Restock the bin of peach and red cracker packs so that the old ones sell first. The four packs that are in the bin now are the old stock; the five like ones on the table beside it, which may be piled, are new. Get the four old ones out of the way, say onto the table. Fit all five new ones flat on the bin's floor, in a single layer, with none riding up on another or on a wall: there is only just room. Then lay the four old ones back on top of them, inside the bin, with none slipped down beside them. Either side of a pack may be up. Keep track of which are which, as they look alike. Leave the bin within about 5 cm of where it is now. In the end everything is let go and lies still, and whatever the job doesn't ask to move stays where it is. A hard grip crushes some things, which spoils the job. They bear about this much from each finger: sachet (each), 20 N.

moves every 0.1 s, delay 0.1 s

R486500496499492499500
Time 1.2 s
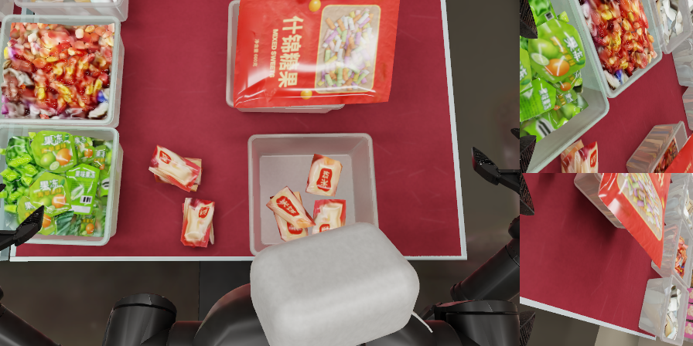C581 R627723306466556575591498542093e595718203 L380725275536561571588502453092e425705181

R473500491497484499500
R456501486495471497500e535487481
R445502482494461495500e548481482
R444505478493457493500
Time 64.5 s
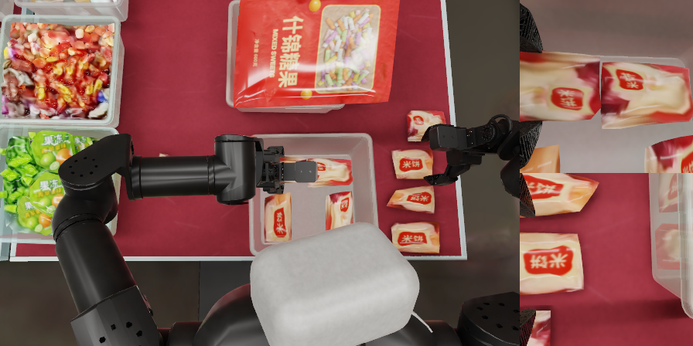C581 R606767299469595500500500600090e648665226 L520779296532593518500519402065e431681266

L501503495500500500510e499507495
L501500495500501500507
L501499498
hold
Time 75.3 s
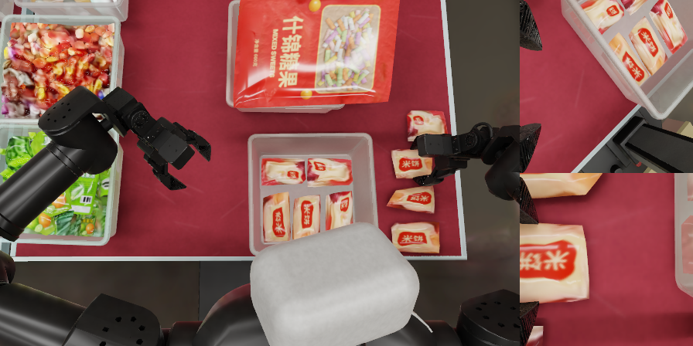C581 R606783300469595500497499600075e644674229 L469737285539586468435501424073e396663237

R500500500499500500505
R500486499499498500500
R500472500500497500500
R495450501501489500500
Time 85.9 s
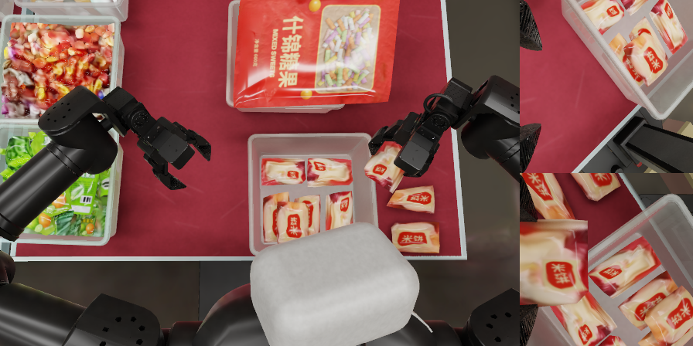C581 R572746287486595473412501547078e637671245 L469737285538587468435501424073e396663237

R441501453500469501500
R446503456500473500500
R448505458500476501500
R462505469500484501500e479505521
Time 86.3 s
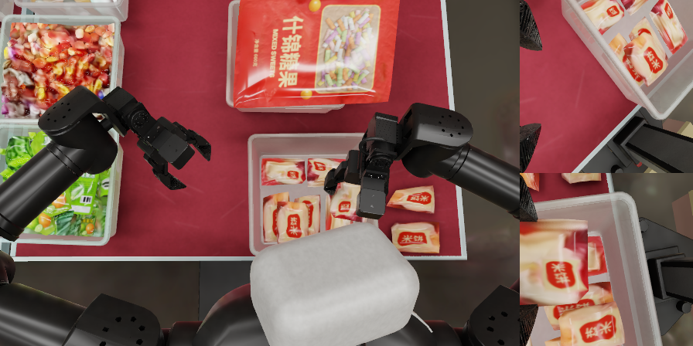C581 R553747270496595470401500513078e630678251 L469737285538587468435501424073e396663237

R474505477500490500500e486496519
R490502492501495499500
R496500497
hold
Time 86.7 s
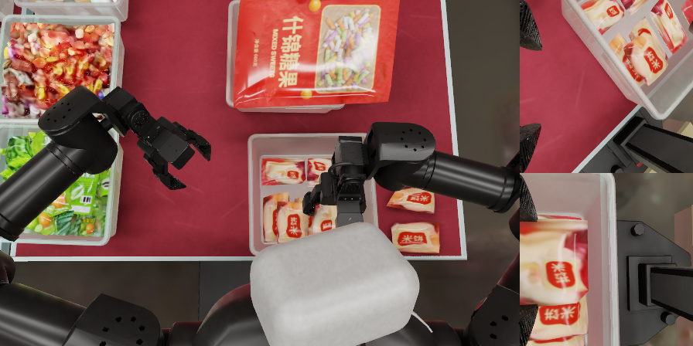C581 R544748262500595469400500500078e624679257 L469737285538587468435501424073e396663237

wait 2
R502511497
R504522493
R507540489
R507552490e498511494
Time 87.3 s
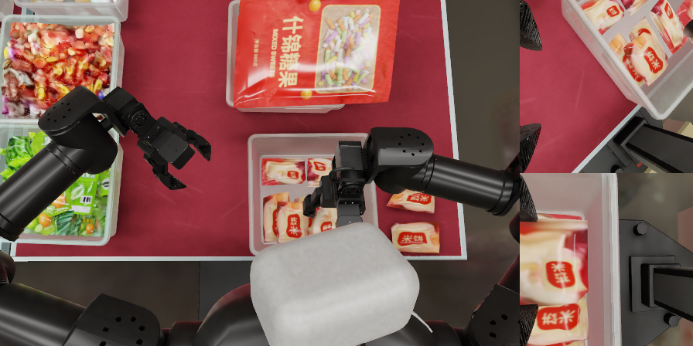C581 R545755261499595470400500500078e624680256 L469737285538587468435501424073e396663237

R505548491e494510497
R503538495
R501525498
R501517498
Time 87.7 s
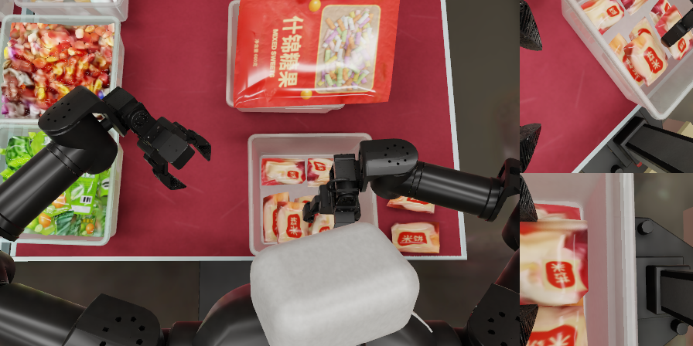C581 R546772259500595470400500500078e622684254 L469737285538587468435501424073e396663237

R500508499500500500514
R500502499500500500514
R499500500500500500511
R499500500500500500505
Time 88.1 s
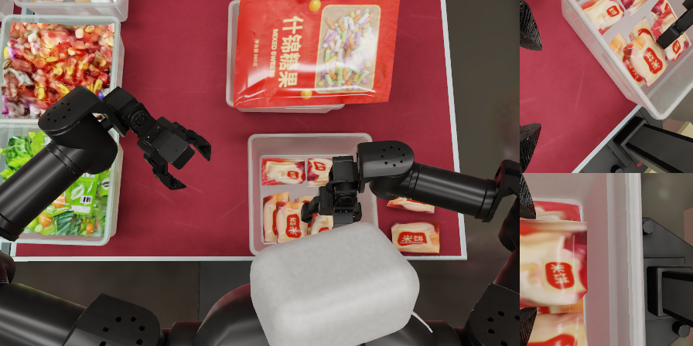C581 R546775259500595470400500500091e621685254 L469737285538587468435501424073e396663237

hold
hold
hold
R500485500500502500500
R500470500500504500500
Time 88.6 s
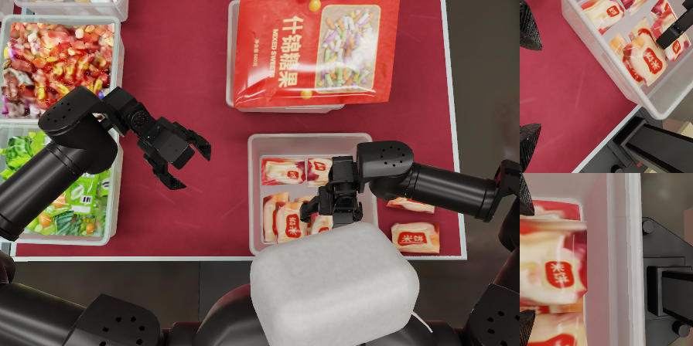C581 R546773258500595469400501502092e624683253 L469737285538587468435501424073e396663237

R508450504500516501500
R517437506500528501500
R541449512501536500495
R558466515502540500495
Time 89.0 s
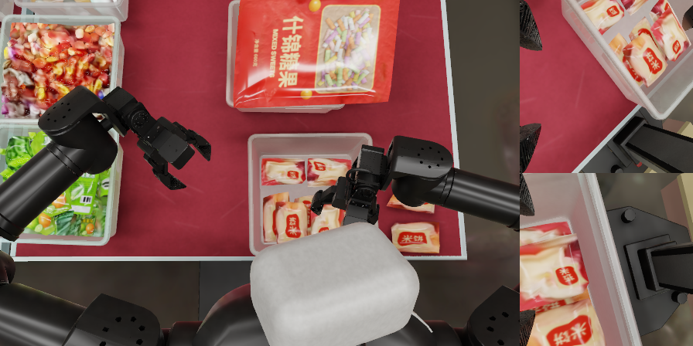C581 R552754260490595470405500531092e634675245 L469737285538587468435501424073e396663237

R571487516501543499491
R572498516500544499493
R573512515499545499493
R572521515500544499495
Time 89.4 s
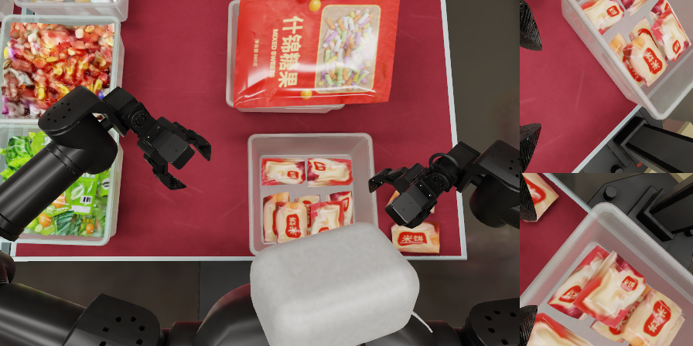C581 R578749269474595483442499582083e650656223 L469737285538587468435501424073e396663237

R565532510499538498495
R557538508499532499500
R539532504499522500500
R529524501498514499500
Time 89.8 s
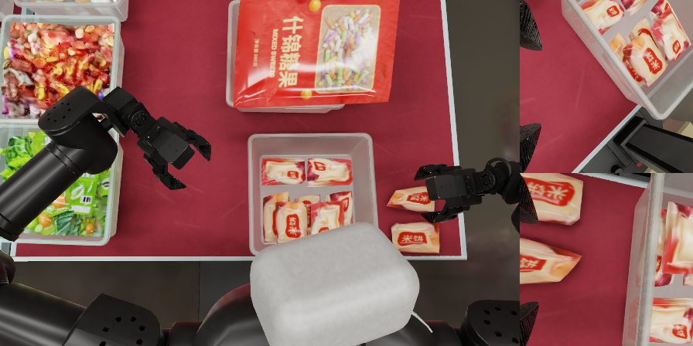C581 R602762275469595498490499600078e653648214 L469737285538587468435501424073e396663237

R512512501499506500500
R504504500
hold
hold
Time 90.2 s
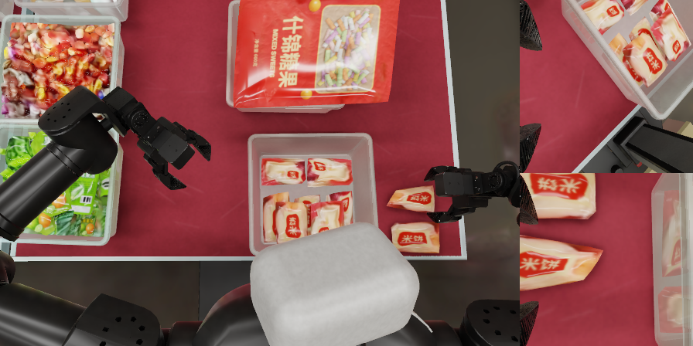C581 R607766275469595500499500600078e653649214 L469737285538587468435501424073e396663237

hold
R496512500
R493524501
R493532499
R497535499
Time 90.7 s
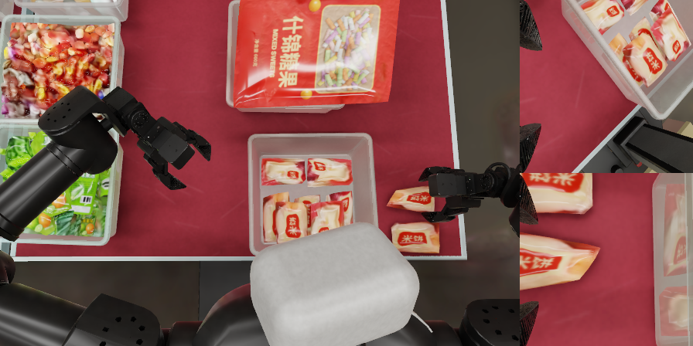C581 R605772276469595500499499600078e652653216 L469737285538587468435501424073e396663237

R499527498
R500518498
R501507500500500499495
R500502499500500500495
